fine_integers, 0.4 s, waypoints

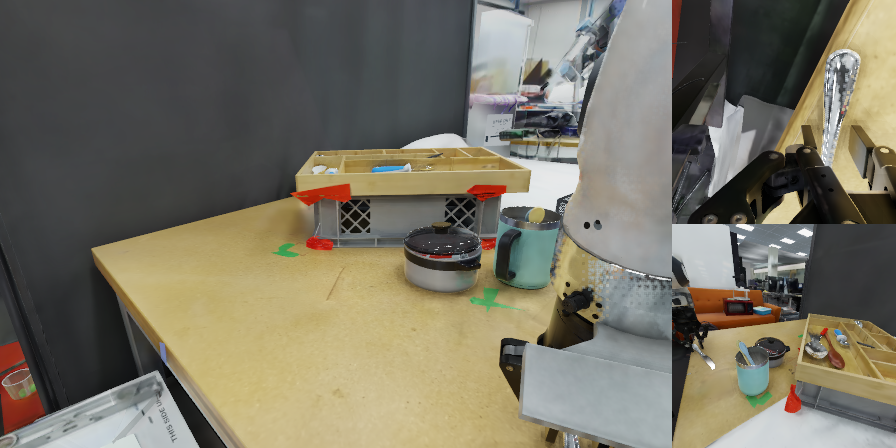R 323 249 15, 6 -24 -97, 97 23 0, 32. Camera 323 564 304, 61 -72 -34, -77 -64 -4
32314,24922,1541,18201,23113,-2250,3159

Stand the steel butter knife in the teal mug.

32312,24801,1676,18170,23090,-2230,2809
